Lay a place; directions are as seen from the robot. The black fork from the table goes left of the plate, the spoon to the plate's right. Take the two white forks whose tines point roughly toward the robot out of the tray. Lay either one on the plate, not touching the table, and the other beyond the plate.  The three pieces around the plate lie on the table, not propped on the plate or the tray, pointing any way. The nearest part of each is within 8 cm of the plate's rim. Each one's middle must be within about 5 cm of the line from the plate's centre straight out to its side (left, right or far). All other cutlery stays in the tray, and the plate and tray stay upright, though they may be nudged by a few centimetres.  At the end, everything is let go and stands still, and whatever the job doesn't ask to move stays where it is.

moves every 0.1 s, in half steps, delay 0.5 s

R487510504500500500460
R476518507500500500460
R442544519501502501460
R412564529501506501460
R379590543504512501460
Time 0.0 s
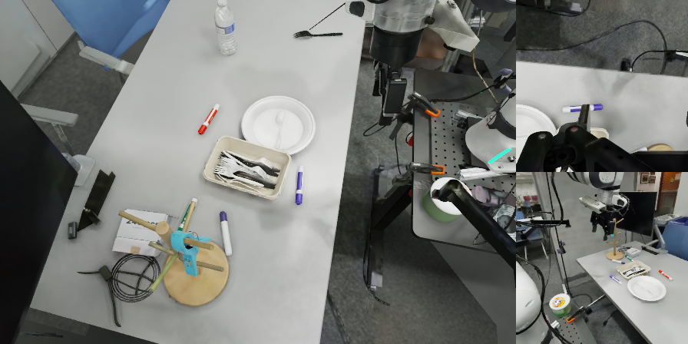C562 R559640355508596473489474404089e671550382

R356606551506516500463
R342616557508522500472
R335620556511528500481
R332620553511532500491
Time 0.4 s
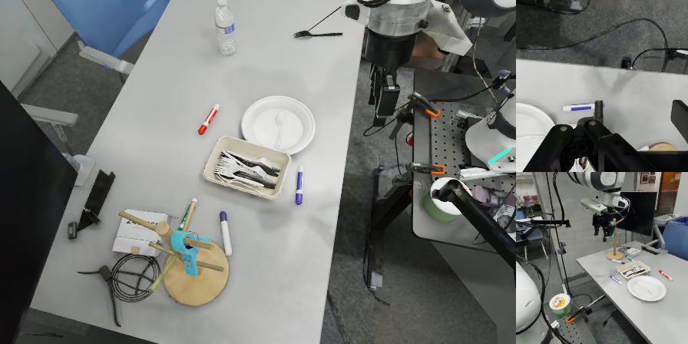C562 R555644356507596473488474404058e665550382

R332616550513534501500
R332614550511536503500
R333614551511536503500
R333616551511536503500
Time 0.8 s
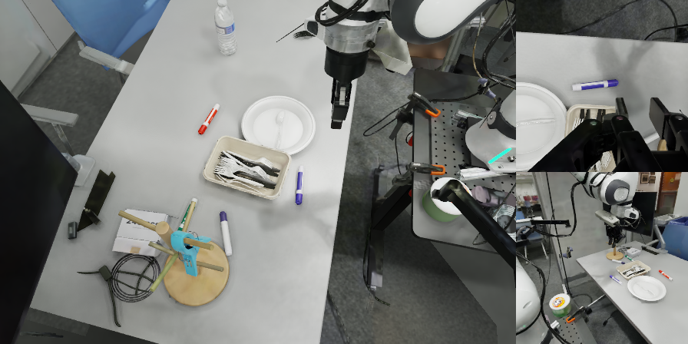C562 R536660363503597476479477405020e647553383

R332616553513534501500
R330618551513530501500
R328618549511524503500
R349618539508518503500
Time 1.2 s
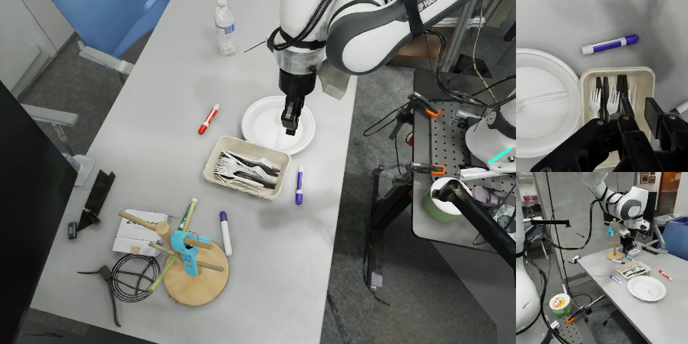C562 R514677370498598480464481409020e624562385

R370618532507512501500
R408600519506508500500
R436580510506504500500
R460546506
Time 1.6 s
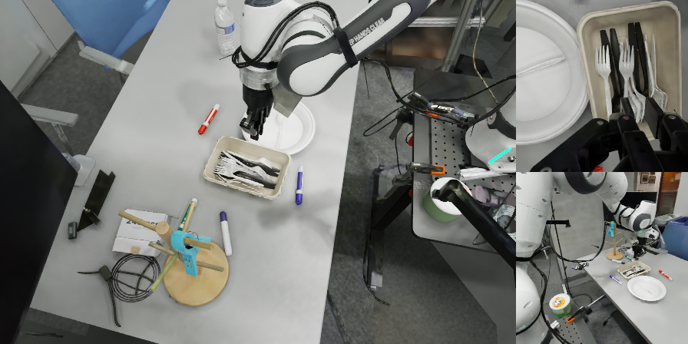C562 R493693378494599485451484414020e606578386

R475518503
R484500504
R490494504
R496494507506504497500
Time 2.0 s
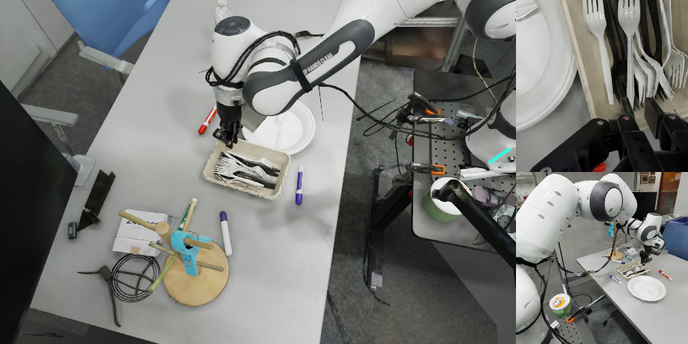C562 R479710381493599486448484416020e594594386

R499498507504504496500
R500500506
R500504503
R500504503
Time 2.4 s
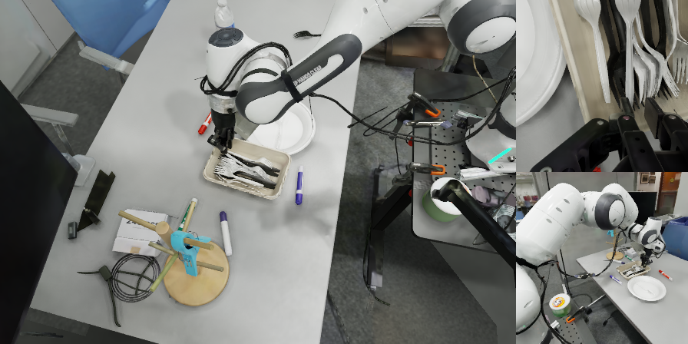C562 R476712381492599486448484416020e591599386

R500504503
hold
hold
hold
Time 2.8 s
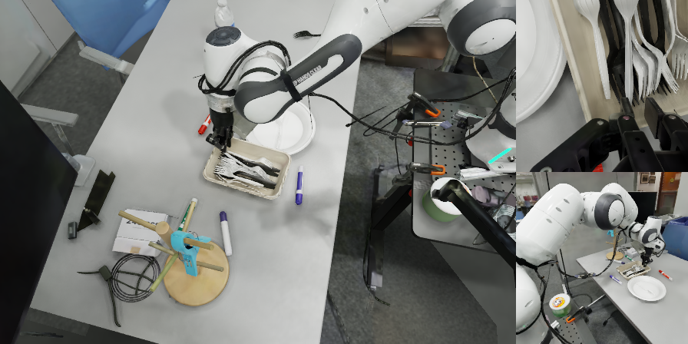C562 R476712381493599488447486417020e591600386

hold
R501510499500494500500
R501518499500490500500
R500520497500490500500
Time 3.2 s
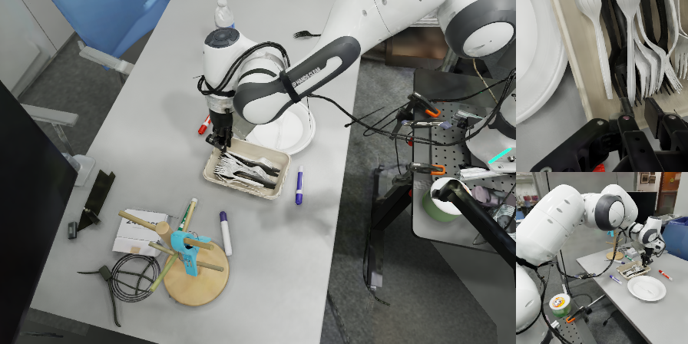C562 R476712382493599488446487417020e591601386

R497524497499490501500
R496522496499492501500
R494522494497492503500
R494514494497492503500
R491514494499492504500
R491516494499494504500
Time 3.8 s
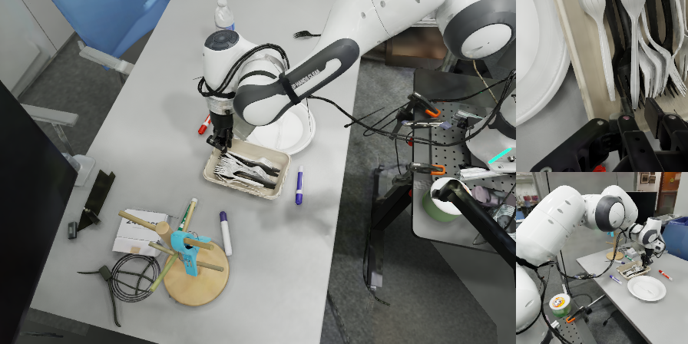C562 R476715382494599489447488416020e590602386

R491516494499494504500
R491512494499494504500
R491508494497494506500
R490504496497494506500
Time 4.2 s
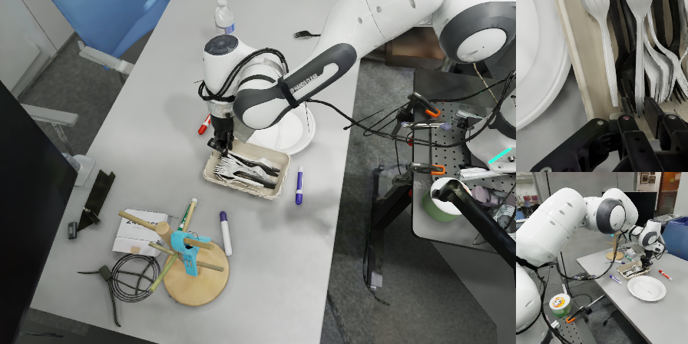C562 R477717382495599489448488415020e590603386

R490502496497494506500
R490502496497494506500
R493502496499496504500
R496502496
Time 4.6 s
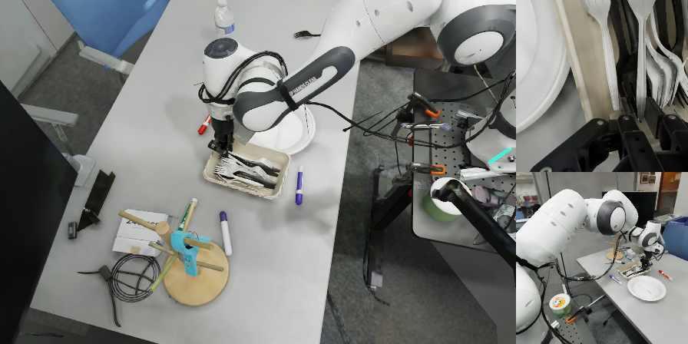C562 R477719382496599489448488415020e589604385

R499502496
hold
hold
hold
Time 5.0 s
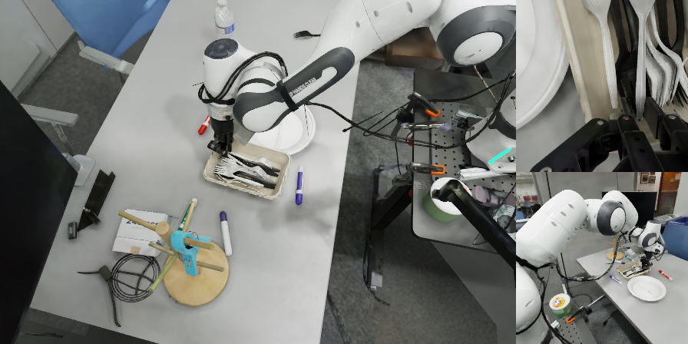C562 R476719382494599489450488414020e589605385

hold
hold
hold
hold
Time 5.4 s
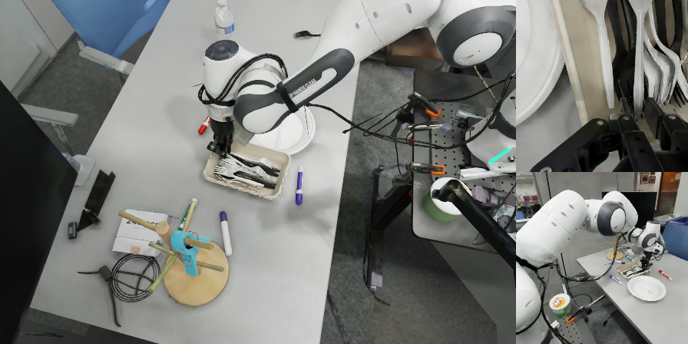C562 R475719381494599489451487414020e589605385

hold
R501498499500500500479
R503498500500500500479
R501498501500500500483
R501498501500500500492
R501498501500500500494
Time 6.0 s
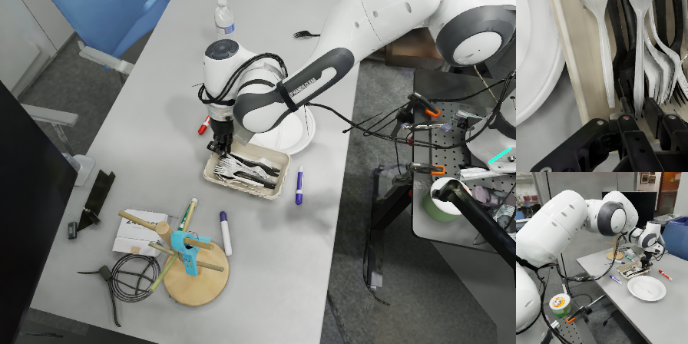C562 R475719381494599489450487414020e589605386

R501498501500500500494
R501498501500500500494
R501498501
hold
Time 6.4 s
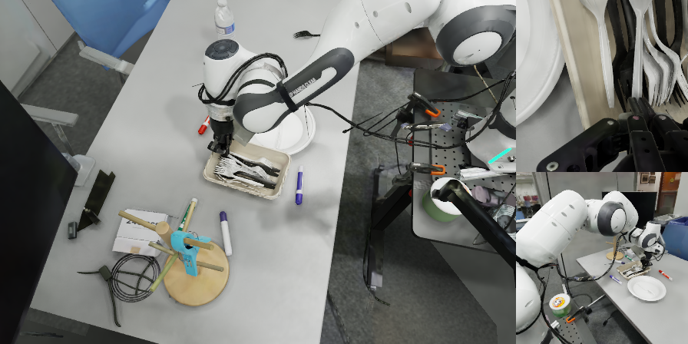C562 R475719381494599488450487414006e589605386

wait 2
R501482499
R501466499
R501430499
R504400499
R513398499
R518408499
R521444501500500494494
R523474503500502494494
R520496503500502494494
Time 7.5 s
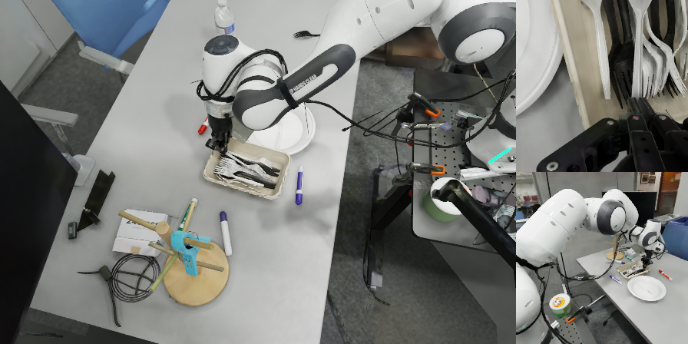C562 R473713381491599488451486414006e590602386

R518506501500502494494
R516504501500502494494
R513500501
R510498501
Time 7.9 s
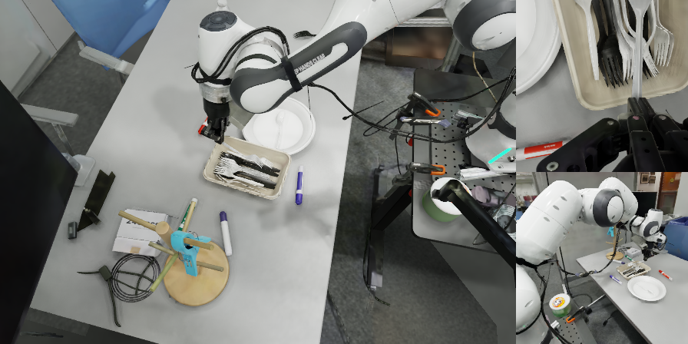C562 R473701381491599488452485414006e592597386

R507496501
R504496501
R503496500
hold
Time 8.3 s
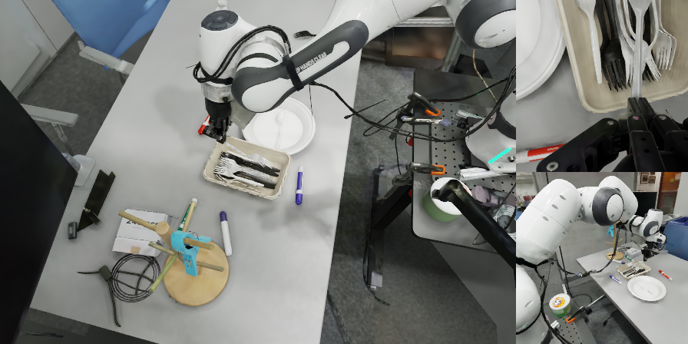C562 R475702381492599488451486414006e593596386

hold
hold
hold
hold
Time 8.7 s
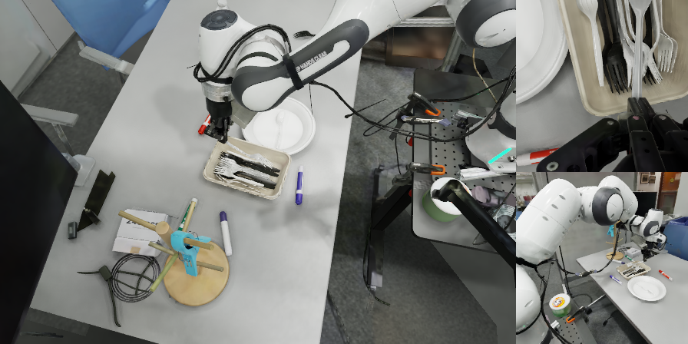C562 R475702381493599488451486414006e593596386

hold
hold
hold
hold
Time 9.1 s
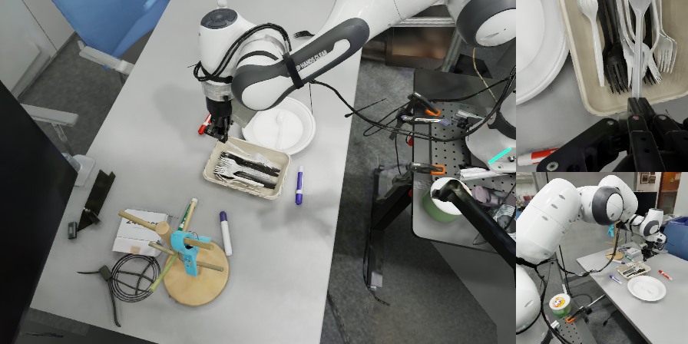C562 R476701381493599488451486414006e593595386

hold
hold
hold
R500502514500502500494
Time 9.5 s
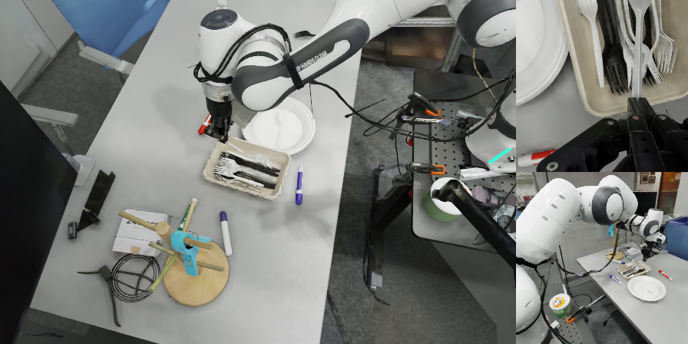C562 R476702381494599488450486414006e593595386

R502504527500504500494
R504506555499530496494
R506510579496556493494
R507510592496584490494
R509512593493600487494
R509514588493610487494
R509516582493612487494
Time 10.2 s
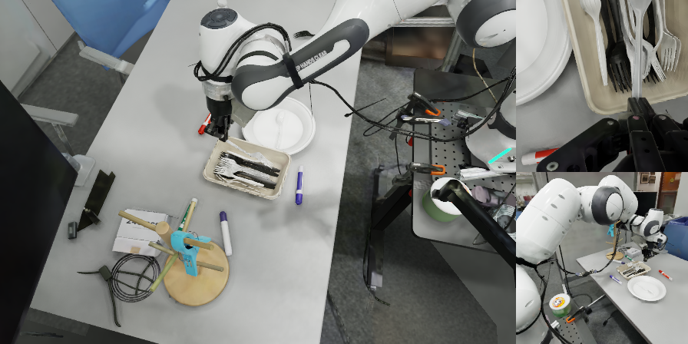C562 R476702384494599489447487416006e593595386

R506518579494614486494
R504522578493616484494
R502524581494614486494
R497526585494610486494
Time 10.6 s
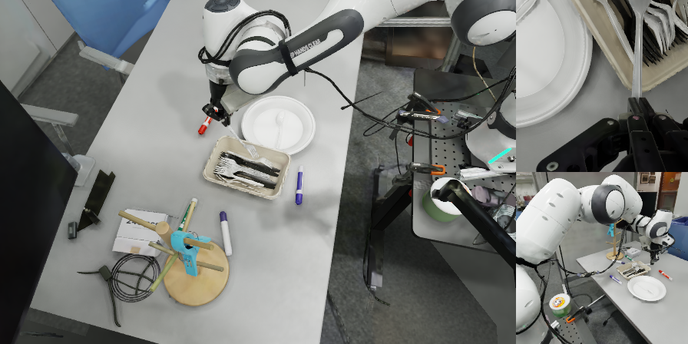C562 R477702399494599490414489450006e593595388

R495542582496582490494
R490560578497554494494
R486586551497528497494
R485604530499514499494
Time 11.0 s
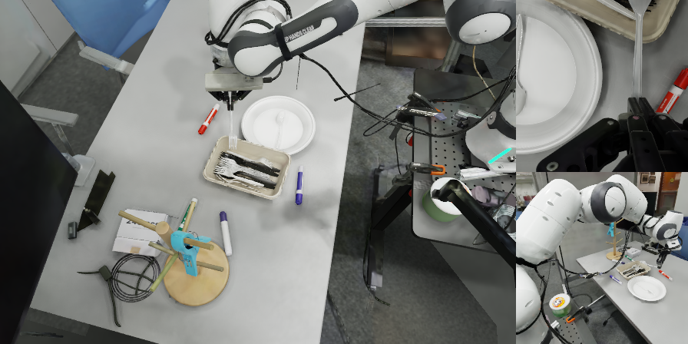C562 R480703413495599490400496508006e593596390

R479604510
R475598500
R470578496
R472562494
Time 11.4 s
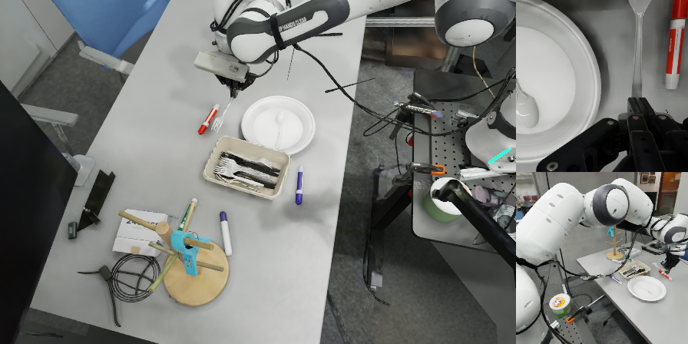C562 R483707425496600491410500543006e591600393

R472542494
R473526496
R475518494
R476516496
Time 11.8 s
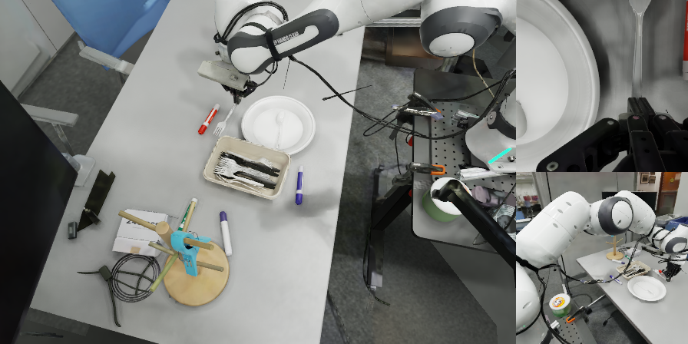C562 R484720427498600492411502546006e589607394

R479516496
R480518494
R482518496
R487516499
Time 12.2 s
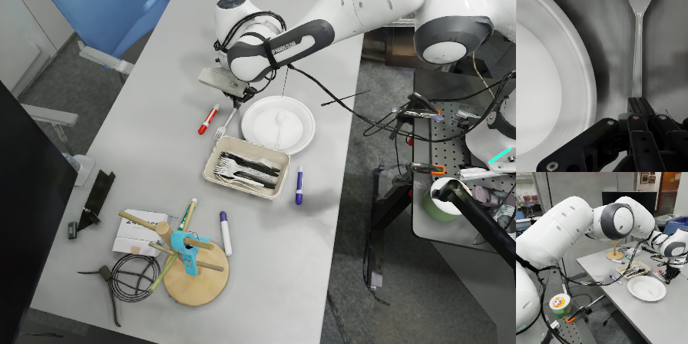C562 R483723427498600492411501545006e588610394

R492508500
R496502501
hold
R501496499
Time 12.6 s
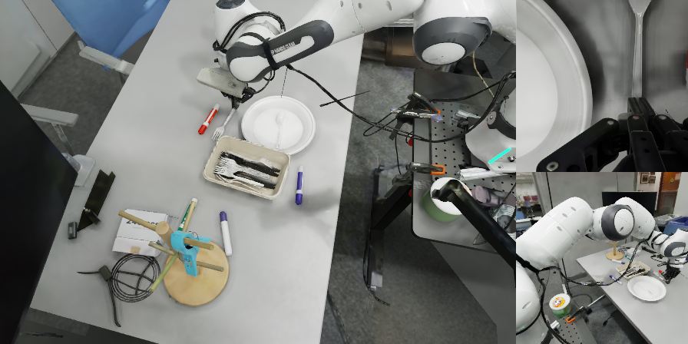C562 R481724426496600491411501545006e588611395

R503498497
R504498499
R504498499
R504498499
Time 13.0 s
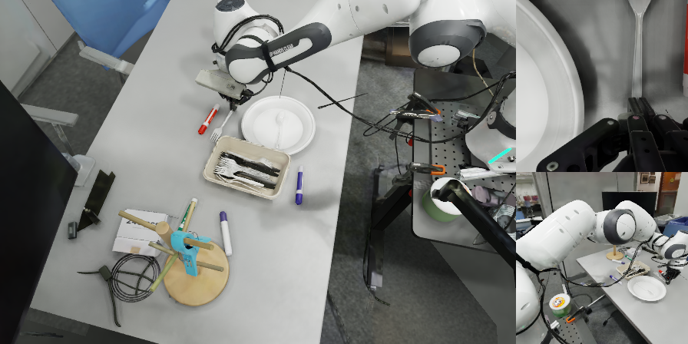C562 R480725427495599491411500545006e587614396

R504498499
R504498499
R504498499
R504498499499500499515
R504498499500500497515
R504498499500500497514
R504498499500500497506
R504498499
hold
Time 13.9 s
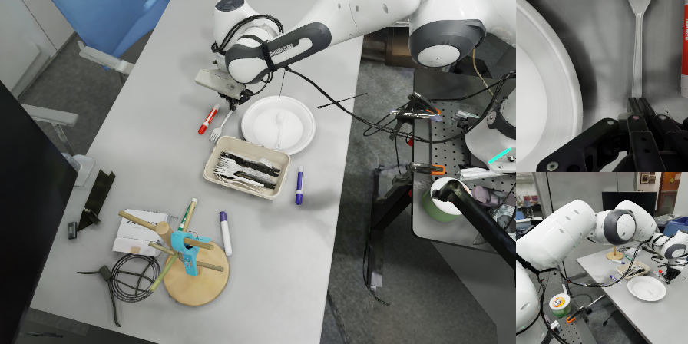C562 R479725427495599491411500545007e587614396

hold
hold
hold
hold
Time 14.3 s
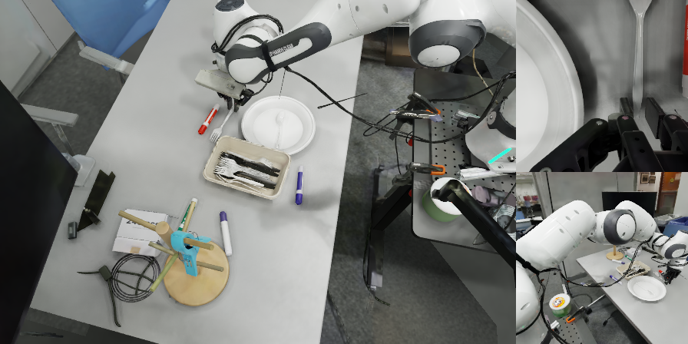C562 R480726426495599490411500545021e587614396

hold
R501484504
R501470504
R508436500
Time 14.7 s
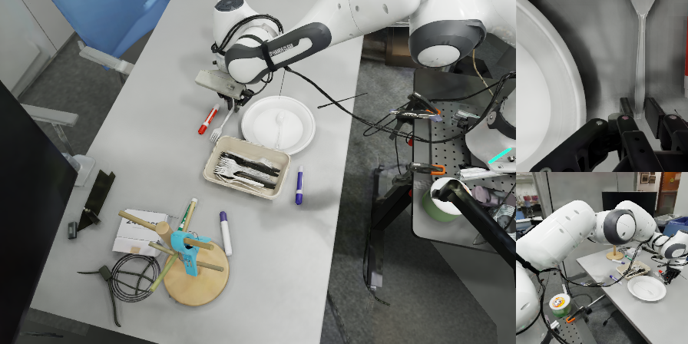C562 R480725426496599490411501546021e587613396

R516408493
R548412472503496500519
R580428450504492499519
R621464426507480496516
R645492410513468496507
R664508403516458496500
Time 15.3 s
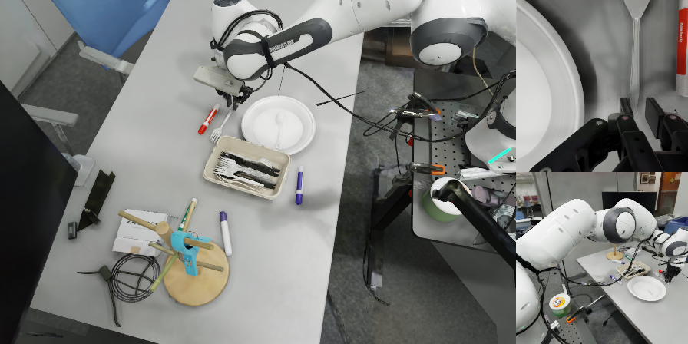C562 R479719426495599490411500545021e589609395

R672514400516454496500
R657514416513462499500
R637510430508472500500
R597528461506482503500
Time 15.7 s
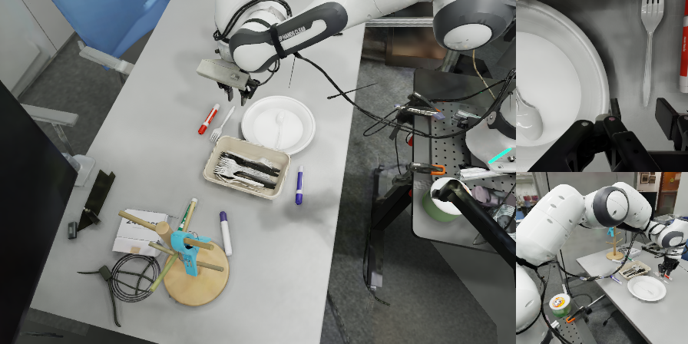C562 R488710418498600492409501541040e594596389

R564546484501488504500
R534550503503490506500
R516550507500492506500
R501544504500492506500
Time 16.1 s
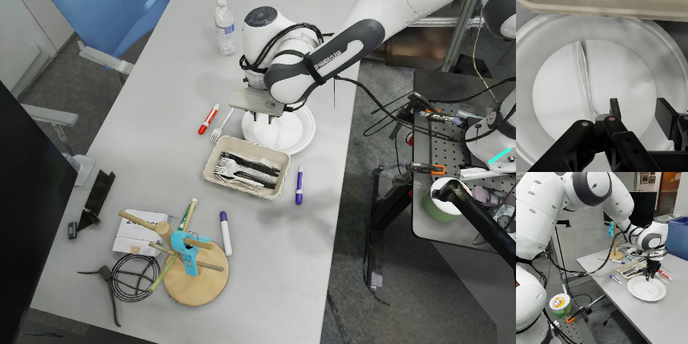C562 R508714403502600499403503525040e601583380

R494542500499492507500
R490530499499494507500
R489522500497494506500
R489514500497494506500
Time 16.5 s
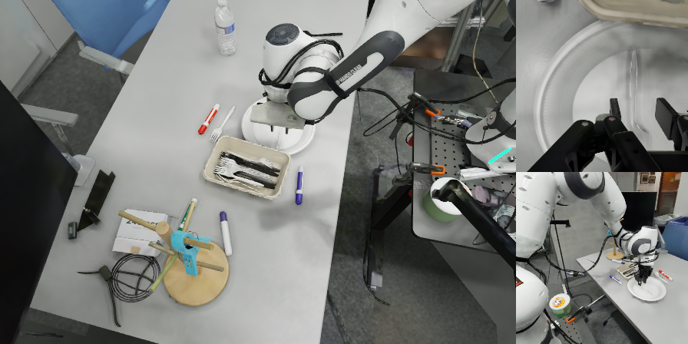C562 R517720401503600500403503523040e603580378

R487508499496494507500
R486508497496496507500
R486508497496496507500
R490508499497496506500
